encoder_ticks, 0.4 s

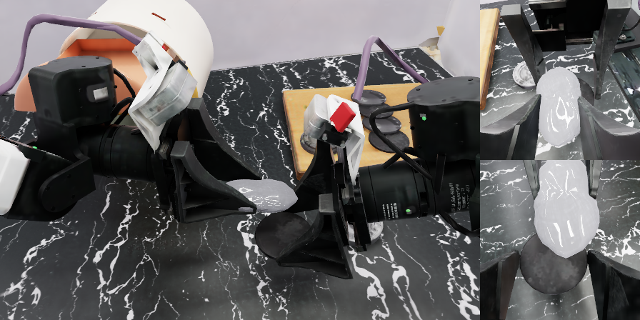R joints 33 67 15 29 -41 -12, 187 -55 100, 22 93 -30, 97 -25 -5, 69. L joints -32 93 38 39 70 16, 209 -12 150, -22 -97 -9, -97 22 -2, 36. Camera -49 4 433, 73 -3 -68, -10 -99 -6
2420,2809,2221,2375,1582,1915,69,1679,3102,2478,2488,2845,2230,36

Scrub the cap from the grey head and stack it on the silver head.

2418,2823,2234,2411,1596,1920,54,1671,3178,2458,2542,2828,2244,24
